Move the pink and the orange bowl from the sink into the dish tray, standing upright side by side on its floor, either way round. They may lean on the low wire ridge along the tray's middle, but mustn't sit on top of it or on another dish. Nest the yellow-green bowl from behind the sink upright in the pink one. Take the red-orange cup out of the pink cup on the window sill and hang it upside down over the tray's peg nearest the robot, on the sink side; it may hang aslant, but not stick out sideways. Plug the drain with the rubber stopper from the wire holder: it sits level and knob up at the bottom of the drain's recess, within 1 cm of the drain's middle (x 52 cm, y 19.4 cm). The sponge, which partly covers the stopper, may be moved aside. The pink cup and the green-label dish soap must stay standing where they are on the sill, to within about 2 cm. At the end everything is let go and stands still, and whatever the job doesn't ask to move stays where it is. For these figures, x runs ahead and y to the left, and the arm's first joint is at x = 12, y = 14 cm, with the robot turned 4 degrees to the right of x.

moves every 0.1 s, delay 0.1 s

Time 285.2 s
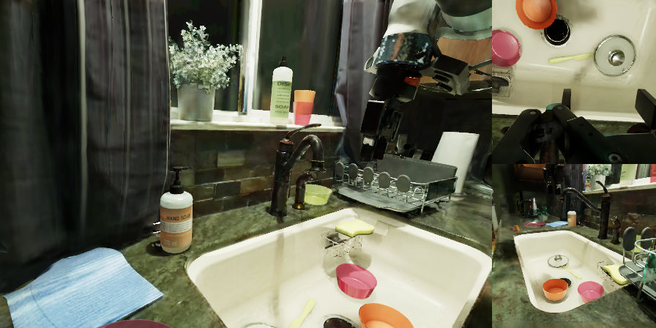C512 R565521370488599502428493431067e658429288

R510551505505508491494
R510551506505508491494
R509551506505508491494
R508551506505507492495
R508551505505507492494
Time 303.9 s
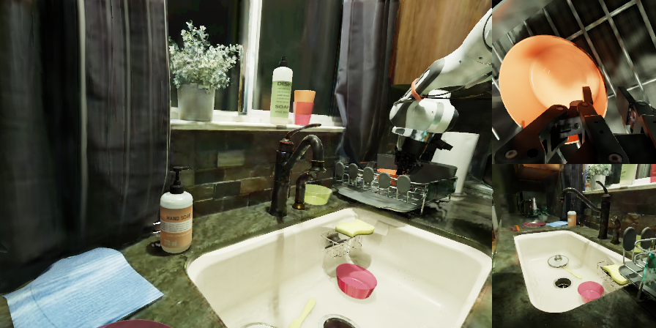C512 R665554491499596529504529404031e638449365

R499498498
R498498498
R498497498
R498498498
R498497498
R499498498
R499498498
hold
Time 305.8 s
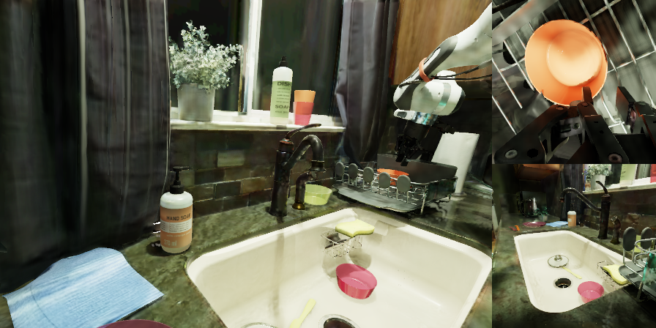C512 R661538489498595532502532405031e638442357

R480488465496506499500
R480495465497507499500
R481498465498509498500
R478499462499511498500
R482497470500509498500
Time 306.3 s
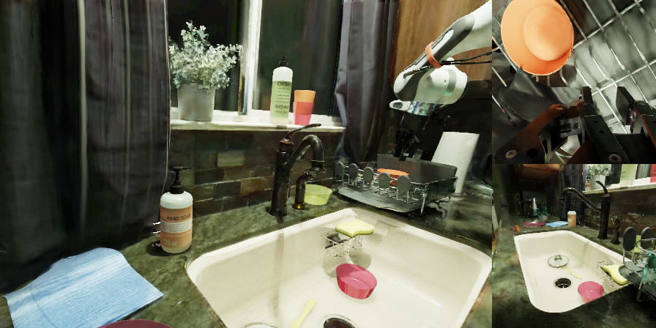C512 R649532476501596529492529405031e637434344

R480496469500509498500
R481495468501510498500
R478494465501511498500
R483494472501508498500
R482494471501509499505
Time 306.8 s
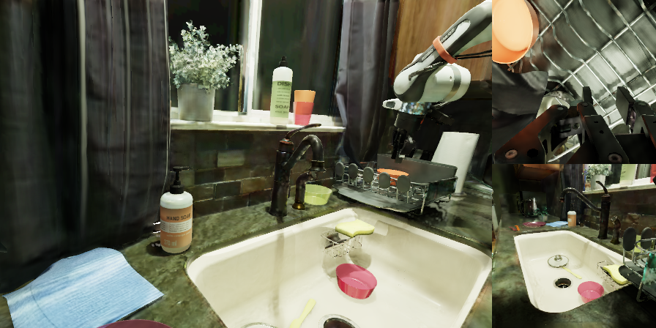C512 R639532464505596527480528406031e639430335

R482493471502510499505
R479494468502511498505
R483494474501509498500
R481493473501509498500
R481493472501510498500
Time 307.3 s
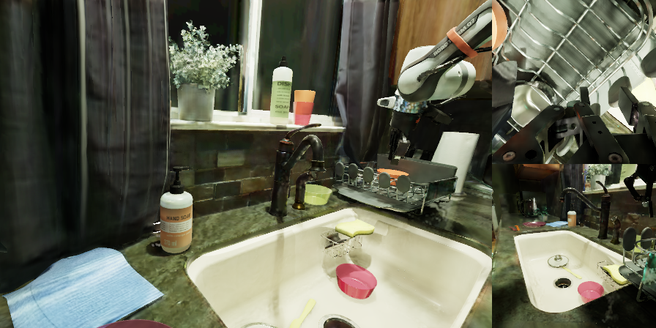C512 R629532453508596527469528409036e642427326

R479493468500512498500
R484493473500510498500
R484495472500510498500
R484497472500511497500
R481500468500512497500
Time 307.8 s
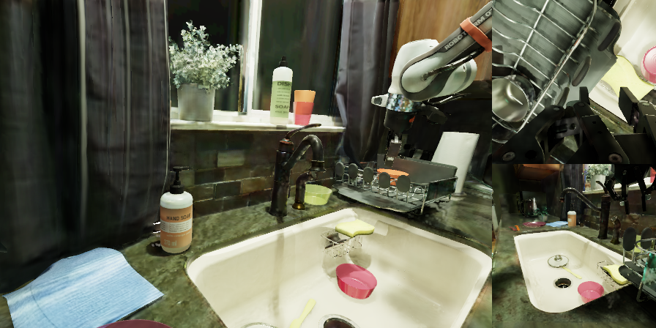C512 R619532443510596526459528413036e645426320

R487499476500509497500
R487504476500509497500
R488508477500510496500
R484513475500511496500
R488510481500509496500
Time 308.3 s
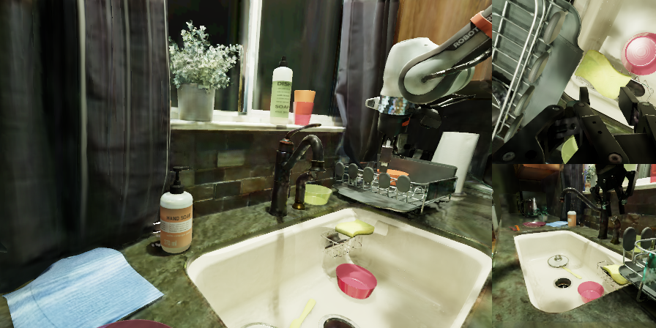C512 R609535431512596524448527419036e646425315

R489514483500508496500
R491519486501508496500
R489525485501508496500
R492521492501506496500
R490527496502505497500
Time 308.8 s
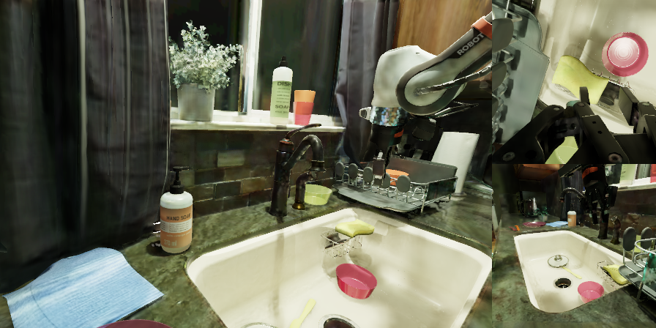C512 R601543420516596521441527424036e644425315

R491532500502505497500
R489539500502505498500
R492532503502504497500
R492535504502503497500
R492537505502503497500
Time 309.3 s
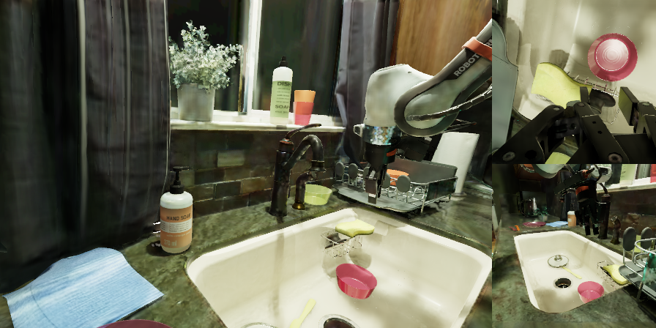C512 R597555415517596521437527427036e639426320

R490542505502503498500
R493535506501503498500
R492537506501503498500
R491539506501503498500
R489543506502503498500
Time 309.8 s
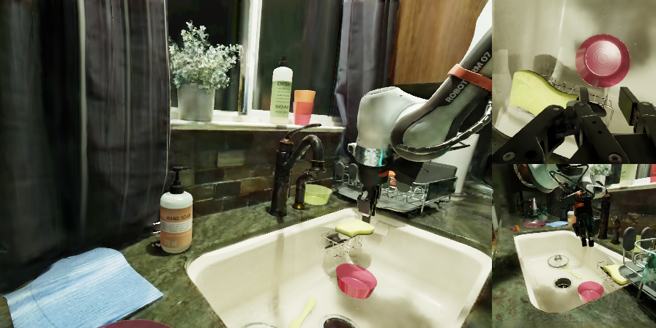C512 R593568412518596520434527430036e632428327

R491536507502502498500
R491539507502502497500
R490541507502502497500
R488545508502503498500
R490537511502502498500
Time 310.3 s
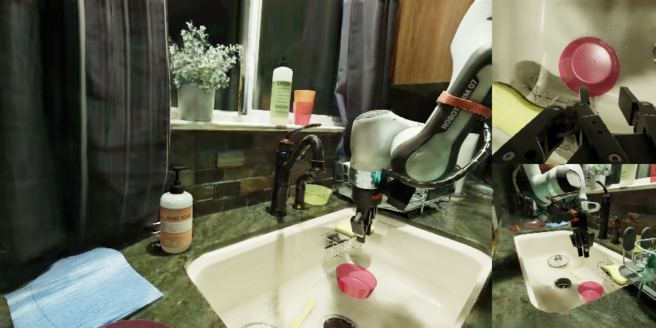C512 R589582407519596519432527432036e624432335

R490539512502502498500
R490539514502502497500
R490540514502502497500
R491538514502502497500
R494529516502501497500
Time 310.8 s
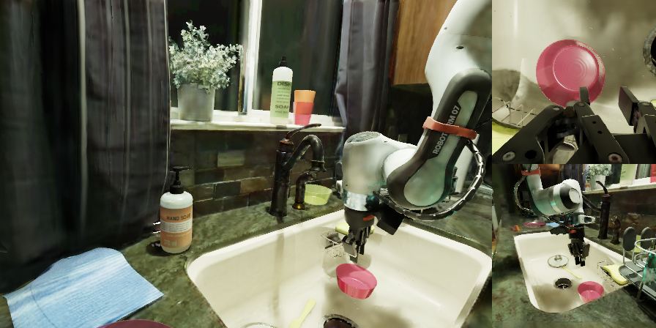C512 R586594404519596518430526434036e616438341

R496525517503501498500
R497521518503500498500
R498519518503500498500
R498518517503500498500
R498516517502500498500
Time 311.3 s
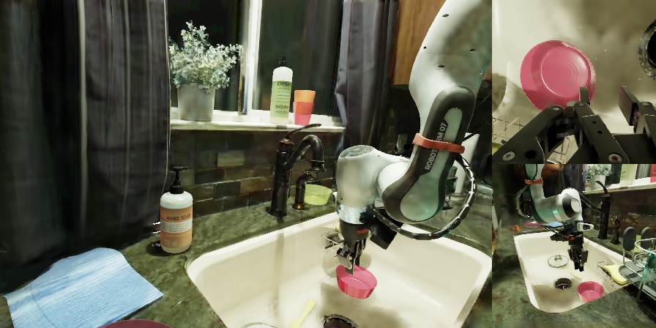C512 R583602403520596517429526435036e609443345

R498515517502500497500
R499515517502500497500
R498515516503500498500
R498513515503500498500
R500511516502500498500
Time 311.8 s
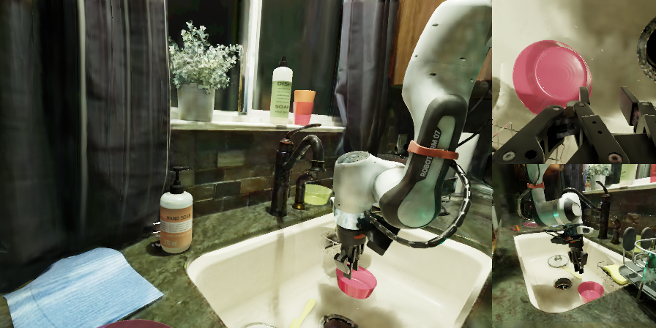C512 R582606402520596517428527436036e606446347

R501508517502499498500
R502506518502499498500
R502505518502499498500
R502505517502499498500
R502505515502499498500
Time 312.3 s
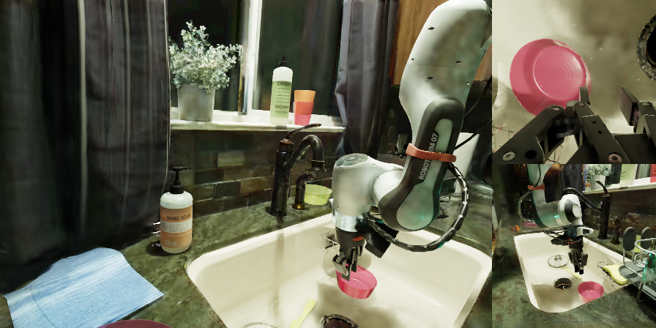C512 R581607403520596518428527436036e605447348

R502505510
R501503505
R501501502
hold
R501498499
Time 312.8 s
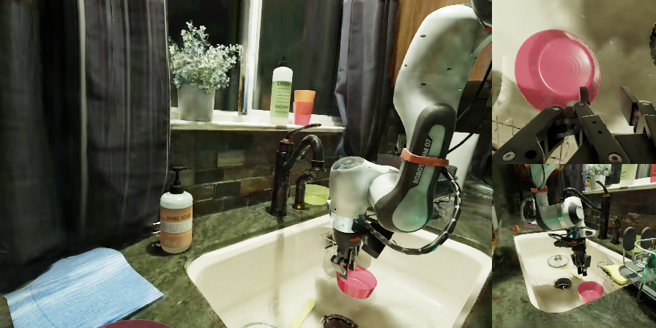C512 R582609407522596519429529436036e603449349

R501497498
R501497498
R501497498
R501497498
R501497498
R501497498
R501497498
R501498498
R501498498
R501499498
R501499497
R500500497
R500500498
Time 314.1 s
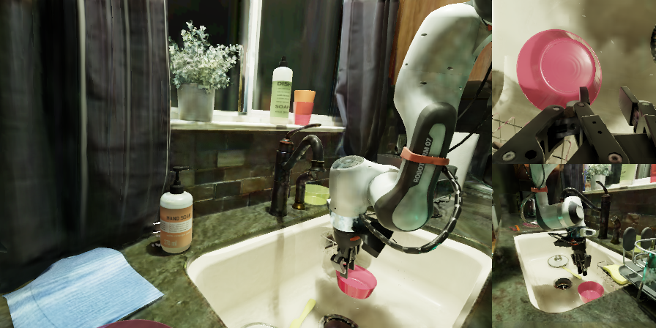C512 R582608407522596520429529436036e604449349

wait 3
R502513502
R505526504
R507538506
R508547509
R503540511
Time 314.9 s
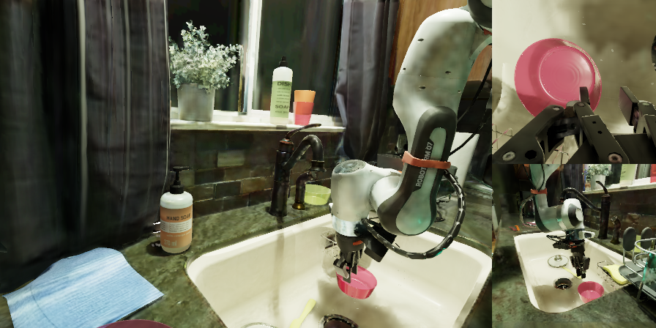C512 R584611406523596519429530436036e603450350

R499530512
R495519512502499501464
R494512512502499502464
R494508511502499502467
R495508510502499502477
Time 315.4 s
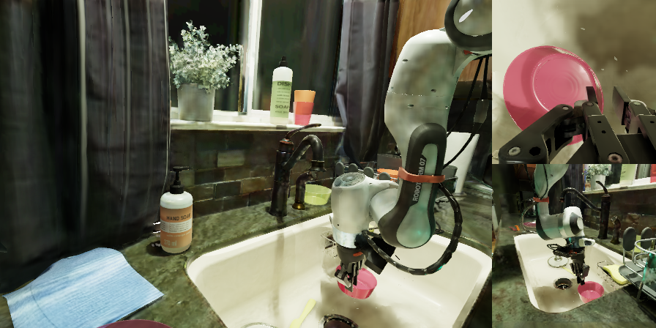C512 R586619406523596518429529436018e598456353

R498508508501500501487
R499508505
R499506502
R500506501
R500506501
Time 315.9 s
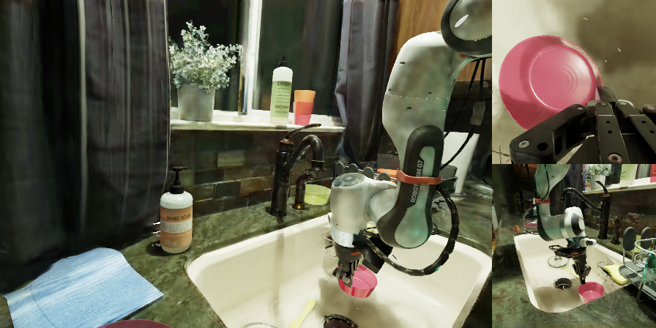C512 R585619408522595520429530436003e598457353

R500506500
R500506500
R500506500
R500506500
R503496496
R506486492
R512473484
R519461475
R521451470
R520444468
R515454473
R512466479
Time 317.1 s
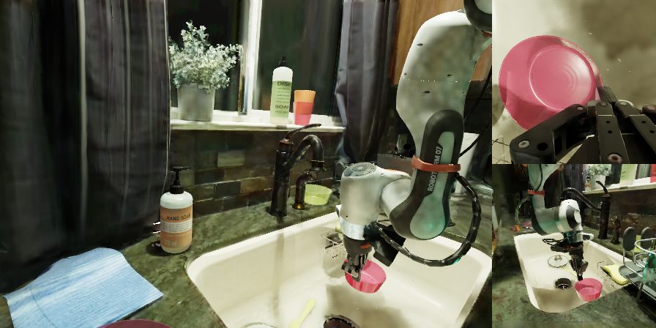C512 R588612405522596520429530436003e601450349

R510478484
R509486488
R506490492
R503492497
R501494501
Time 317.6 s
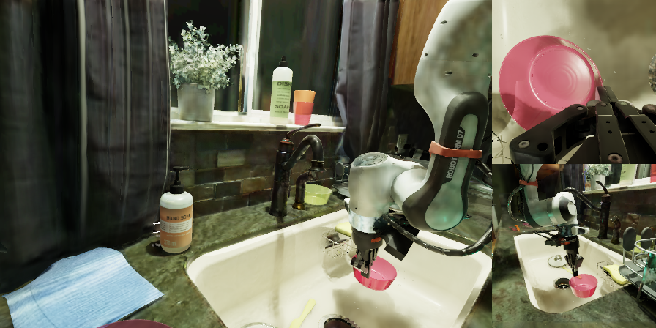C512 R591604399522596519428529437003e607443344

R500497503
R499499503
R499501502
R499502502
R499502502
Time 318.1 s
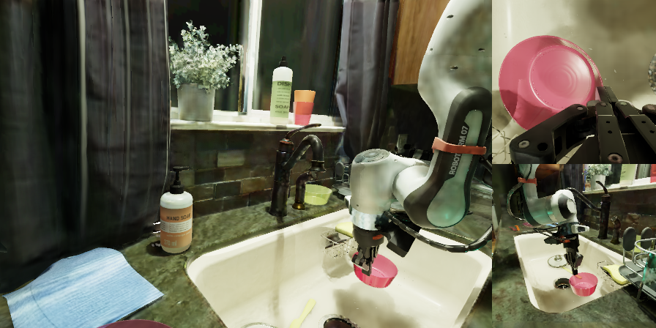C512 R591603399522596519429529436003e609442343

R499502502
R499502502
R499502502
R499502502
R499502502
R499502502
R499502502
R500502501
R500502501
R500502500
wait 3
